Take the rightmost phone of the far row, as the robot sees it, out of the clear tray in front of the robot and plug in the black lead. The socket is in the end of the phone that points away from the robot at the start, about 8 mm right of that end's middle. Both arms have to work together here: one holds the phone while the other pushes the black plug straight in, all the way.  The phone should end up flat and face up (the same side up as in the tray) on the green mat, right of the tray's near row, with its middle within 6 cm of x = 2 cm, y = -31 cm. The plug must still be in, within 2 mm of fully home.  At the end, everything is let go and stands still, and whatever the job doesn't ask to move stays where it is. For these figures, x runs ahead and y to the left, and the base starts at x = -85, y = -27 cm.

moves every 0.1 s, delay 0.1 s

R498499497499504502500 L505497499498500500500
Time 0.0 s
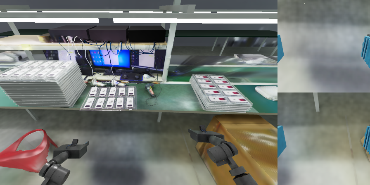C537 R595671367501568573600503496074e600631248 L403687352498568574600501502074e401634231 E500537

R499500493497509504500 L511494499497501501500
R498499492497510505500e499499502 L513493499497502501500
R499499492497510504500e501499503 L513493499496501500500
R500500492496509503500 L513492499496501500500
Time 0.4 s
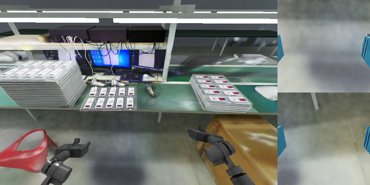C537 R593670364505571570598510484074e598632248 L406685351498571570600502501074e402634233 E500537

R500500495498506503500 L509494500
R499500495498507503500 L508495499498501501500
R499500493497510504500 L511494499496501501500
R498499492497510505500 L513493499496501500500
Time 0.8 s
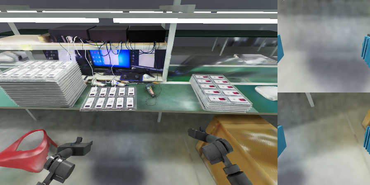C537 R592669362509574567595514472074e594631249 L411683350498574567600502500074e404634235 E500537

R500500494498506503500 L509494500
R499500494497507503500 L509494499498501500500
R499499493497509504500 L512494498496502501500
R498499493497510504500 L513493499496502501500
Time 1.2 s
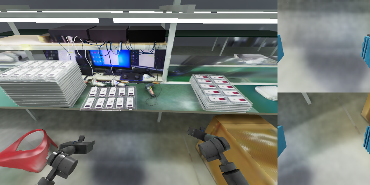C537 R591668359511577563590519461074e590631251 L415681350499577563600502499074e406634239 E500537

R500500495498507503500 L509494500
R499500495498507503500 L509494500498501500500
R499500492497509504500e500498506 L511494498496501500500
R498499492497510504500e501497507 L513493499496501501500
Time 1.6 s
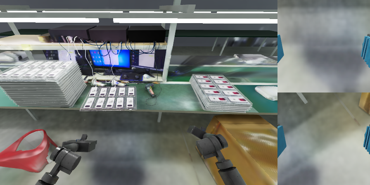C537 R589667357513580559583524449074e586631253 L419679349500580560600502498074e409634242 E500537

R501499494497507502500 L509494500
R500499495497507503500 L509494499498501500500
R499499493497509504500 L510493498496501500500e498497512
R498499492497510505500 L512492499496501500500e498497515
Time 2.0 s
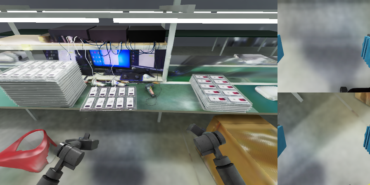C537 R588666355515583554575526439074e585630256 L424676348500583556600502497074e411633246 E500537

R499500495498507503500e505498505 L508495500
R499500495498507503500e508498506 L509495500498501501500
R500500493497509503500 L511494499496501501500
R499499492497510504500 L513492499496502500500
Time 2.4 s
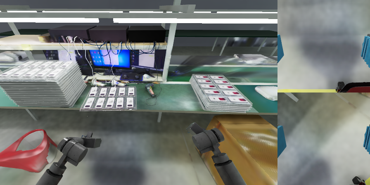C537 R586665353515586549565529430074e584629258 L428674348501586552600502495074e412632251 E500537

R500499494498507503500 L509494499e495497511
R500499495498507503500e505498506 L509494499498501501500e494496512
R499499493497509504500e505497508 L510494499497501501500
R499499492496509504500 L513492499496501500500
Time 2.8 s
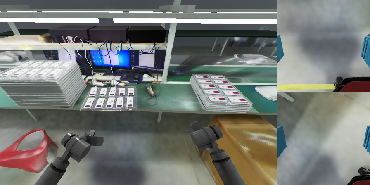C537 R585664350515588544554530421074e583628260 L432672348501588548600502494074e412631256 E500537

R500500495498507503500 L509494499
R500499495498507503500 L508494500498501501500
R499499493497509504500e504497507 L511494499497501501500e497494515
R498499493497510505500e505496508 L513492499496501500500e497493517
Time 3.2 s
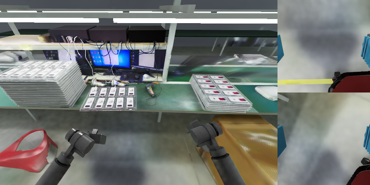C537 R583664348514591539543530415074e581627263 L437669347501590544600502493074e415629260 E500537

R501500495497507502500 L507495499497502501500
R500499494497507502500 L508494500498501500500
R499498493497510504500 L511494499497501500500
R498499492497510505500e504497506 L513492499496501501500e501491516
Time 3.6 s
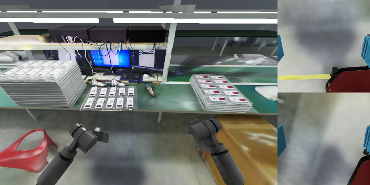C537 R582662345513593534531529409074e581625266 L441667346502592539600502492074e415627265 E500537

R500500495498507503500e509498504 L509494499e495493514
R501500495498507503500 L508494500498502501500
R499499493497509504500 L510494499497502500500
R498499492497510504500 L512492499496501500500
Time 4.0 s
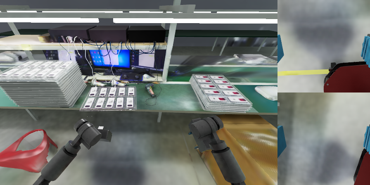C537 R581662344511595530519528406074e582624267 L444665346501594535600502491074e415624270 E500537

R500499495498507503500e506498504 L508495499
R500499495498507503500e508498505 L509494499498501500500e496492512
R500499493497509504500 L510494498497501500500e495489516
R498499492496510504500 L511492500497502501500
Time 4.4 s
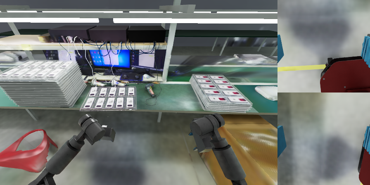C537 R579660341508596525505525403074e582623269 L450663345503595530599500489074e418621275 E500537

R499500495497508503500 L508494500
R500500495498507503500e506499503 L508495499498501500500
R500499494498508503500e509499502 L509495499497501500500e500489513
R500499494498507503500 L510494500497501501500e498488515
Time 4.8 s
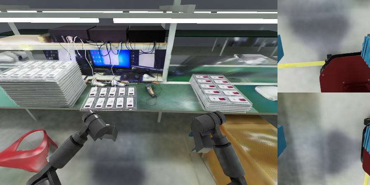C537 R577660338504598521492521403074e581622271 L454661345503596526599500488074e419617279 E500537

R500500495498507503500 L507495499497501501500
R501501496498506502500 L506496499
R500500496498505501500 L506496500499501500500
R500500496498505502500e508499502 L506496500498501500500e497491510
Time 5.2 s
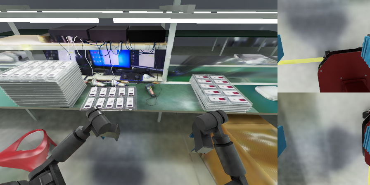C537 R576659337501598518483518403074e582622272 L457659344502597523599501487074e419614283 E500537

R501500496498505502500e510499502 L505496500e494490511
R503501497498504501500 L504496500499501501500
R501501497499504501500 L504497500
R501501497499504501500 L504497500499500501500
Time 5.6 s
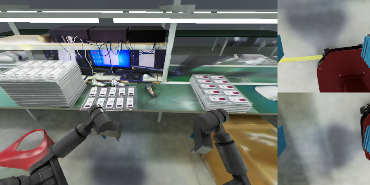C537 R576658336499599516477516404074e583621273 L459658344503598520599500487074e419611286 E500537

R501501497499504501500 L503497499e496492508
R502501497499504501500e508499501 L503497500499501500500e493492509
R502501497499503501500e510499502 L502498501
R503501498 L502498500
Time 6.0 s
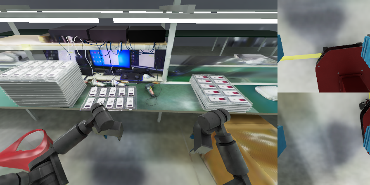C537 R575658335497599516472514405074e584621273 L461657344502598518599500486074e418608288 E500537

R502501499499502500500 L502498500
R502501498498503500500 L502498500499500500500e496493507
R502501498498503500500 L502498500e495491508
R501501498499503501500 L501498501499501501500
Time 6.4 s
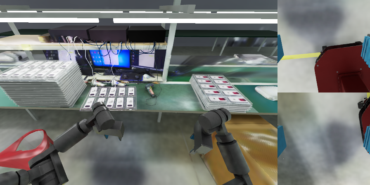C537 R575658334497599514469513406074e585621273 L462656343503598517599500486074e418607290 E500537

R501501498499503501500e509500500 L503498500
R502501497499503501500e510500500 L503498500
R503502497499503500500 L503498500499501500500
R502501498499503500500 L503498500e497493506
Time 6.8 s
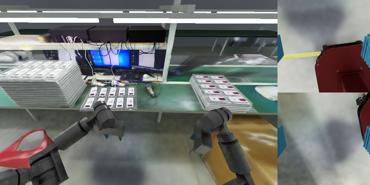C537 R574657334495599514466511407074e586621274 L463656343502599516599500486074e418605291 E500537

R502501498 L502498500e496493506
R502502499
R503502499
R503502499
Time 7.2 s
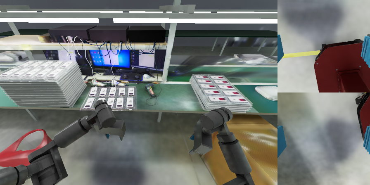C537 R574657333494599513465510407074e586621274 L464655343503599515599500485074e418604292 E500537

R503502499
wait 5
B505499503
B510498505
B515498507
B518497507
B518497507
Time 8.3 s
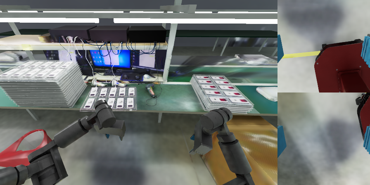C537 R576657333495599513463510408074e588621274 L466655344503599515599500484074e419603294 E500537

B518497508
B518496508
B518496508
B519496507
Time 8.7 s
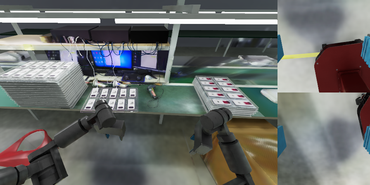C537 R575656334495599513463510408074e586620275 L465655345503599515599500484074e418603295 E500537

B519497507
B519497507
B518497508
B518497508
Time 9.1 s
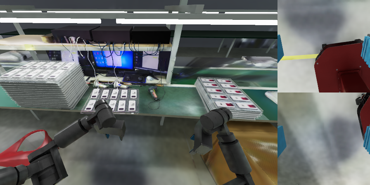C537 R575657333495599513464510407074e587620274 L465655343503599515599500485074e418603292 E500537

B518496508
B518496508
B518496507
B518497507
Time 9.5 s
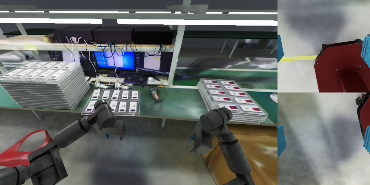C537 R579656336495599513464510407074e591619276 L469654346503599515599500485074e422602295 E500537

B519497507
B519497508
B519497508
B518496508
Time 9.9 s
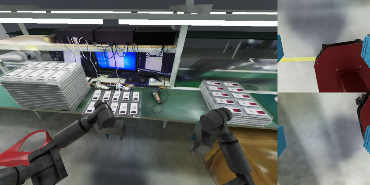C537 R576656333495599513463510408074e587619273 L466654344503599515599500483074e419602294 E500537

B518496508
B518496507
B518497507
B518497507
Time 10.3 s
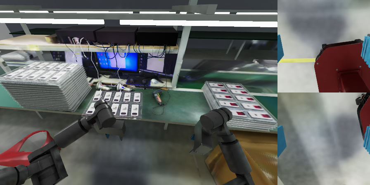C537 R577654330495599513465510407074e589618271 L467652339503599515599500486074e420600288 E500537

B518497508
B518496508
B519496508
B519496508
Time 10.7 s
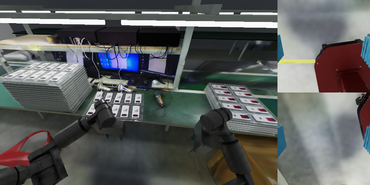C536 R577652332495599513462510408074e588616272 L468651344503599515598500483074e420599295 E500537

B519497508
B518497507
B518497507
B518497507
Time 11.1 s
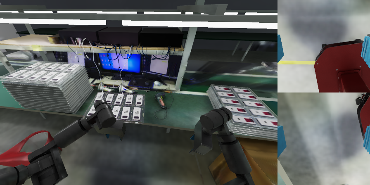C538 R575658332495599513463510408074e586622272 L465656343503599515599500483074e417604293 E500537

B518496508
B518496508
B518496508
B518497508
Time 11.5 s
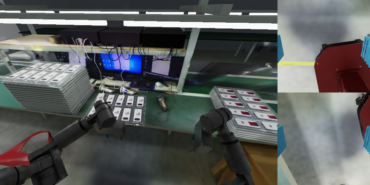C537 R575658334495599513464510407074e587621274 L465656344503599515599500485074e418604293 E500537

B519497507
B519497507
B519497507
B518497508
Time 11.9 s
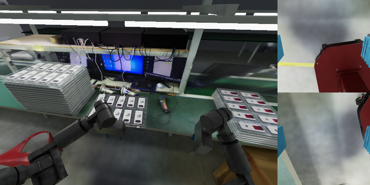C537 R575653333495599513464510407074e587617273 L465652343503599515599500485074e418600293 E500537

B518497508
B518497508
B518497508
B518496507
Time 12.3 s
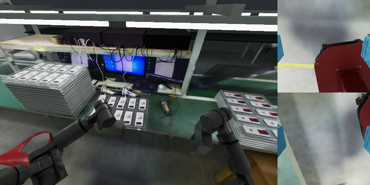C537 R575657333495599513463510408074e587621274 L465655344503599515599500484074e418603294 E500537

B518497507
B518497507
B519497508
B519497508
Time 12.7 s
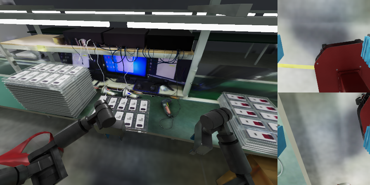C537 R579657331495599513464510407074e591620272 L469655341503599515599500485074e423603291 E500537

B519497508
B518497508
B518497507
B518497507
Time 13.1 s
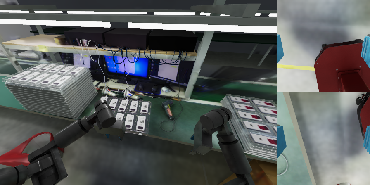C538 R573656330495599513463510408074e585620270 L463654341503599515599500484074e416602291 E500537

B518497508
B519498508
B519498508
B519498507
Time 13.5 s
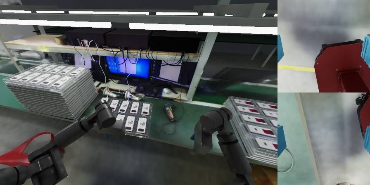C538 R573653337495599513464510407074e585617277 L463652347503599515599500484074e416600297 E500537

B519498507
B518498508
B518498508
B518498508
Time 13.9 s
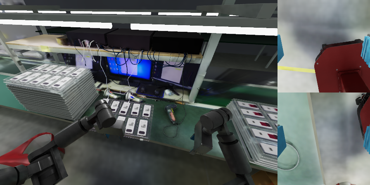C537 R576656334495599513464510407074e588619274 L466654344503599515599500484074e419602294 E500537

B518498507
B519497507
B519497508
B519497508
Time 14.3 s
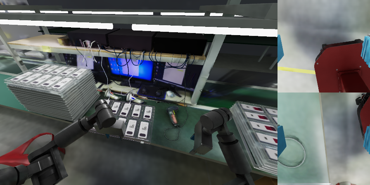C537 R577652335495599513464510407074e589616275 L467650345503599515599500484074e420599295 E500537

B519498508
B518498508
B518498507
B518498507
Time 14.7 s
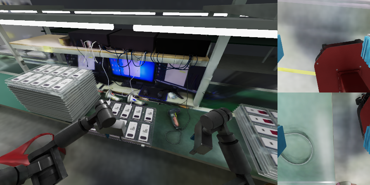C537 R580656330495599513464510407074e592619271 L470654341503599515599500484074e423602291 E500537

B518498507
B519498508
B519498508
B519498508
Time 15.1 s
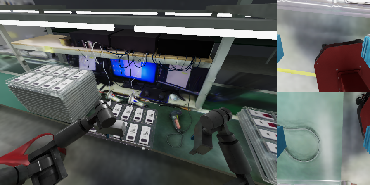C536 R575654332495599513462510408074e585618272 L465652345503599515598500482074e417601296 E500537

B519498508
B518498507
B518498507
B518497507
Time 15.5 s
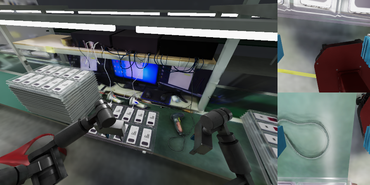C537 R574657332495599513462510408074e585620272 L464655344503599515599500483074e417603294 E500537

B518497507
B519497508
B519498508
B519498508
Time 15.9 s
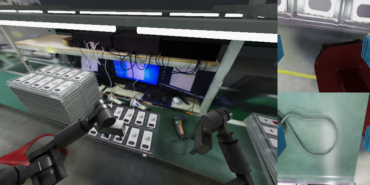C537 R580655334495599513464510407074e592619275 L470653344503599515599500485074e423601294 E500537

B519498508
B518498507
B518498508
B518498508
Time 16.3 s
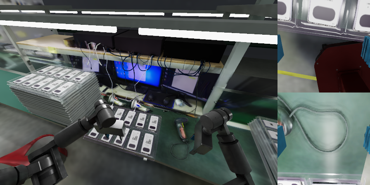C537 R575657332495599513464510407074e587621273 L465655343503599515599500484074e418603292 E500537

B519498507
B519497507
B519497507
B519497508
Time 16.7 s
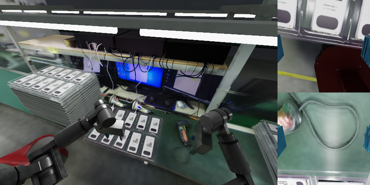C537 R576657337495599513463510408074e588620277 L466655348503599515599500484074e419603298 E500537

B518498508
B518498508
B518498508
B519498507
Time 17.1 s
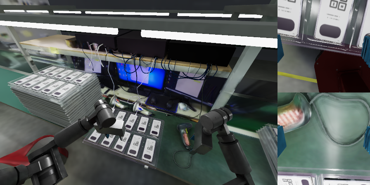C536 R576654335495599513464510407074e588618275 L466652345503599515599500484074e419601295 E500537

B519498507
B519498508
B519497508
B518497508
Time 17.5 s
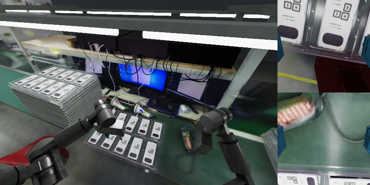C537 R575654333495599513463510408074e587618273 L465652344503599515599500484074e418600293 E500537

B518497508
B518498507
B519498507
B519498508
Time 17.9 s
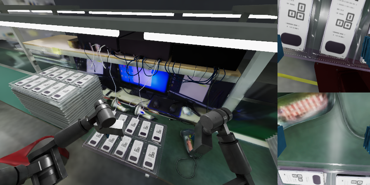C537 R574657332495599513463510408074e586620273 L464655344503599515599500484074e417603294 E500537

B519498508
B519498508
B518498507
B518497507
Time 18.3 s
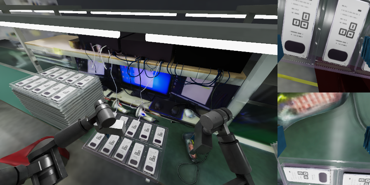C537 R577654335495599513464510407074e589618276 L467652346503599515599500484074e420600295 E500537

B518497508
B519497508
B519498508
B519498508
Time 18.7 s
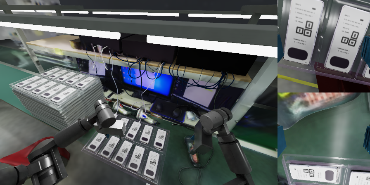C537 R577655333495599513463510408074e588619273 L467653344503599515599500484074e420601294 E500537

B519498507
B518497507
B518497507
B518497507
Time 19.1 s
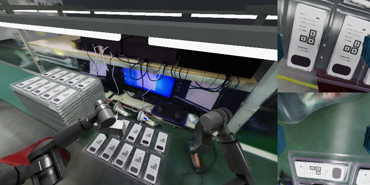C537 R575656335495599513463510408074e586620275 L465654346503599515599500484074e417602296 E500537

B519498508
B519498508
B519498508
B519498507
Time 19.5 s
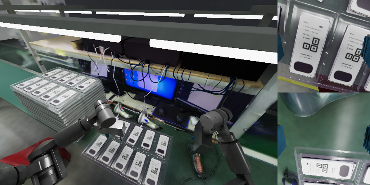C537 R576654332495599513464510407074e588618273 L466652342503599515599500485074e420600292 E500537

B518498507
B518497507
B518497508
B518497508
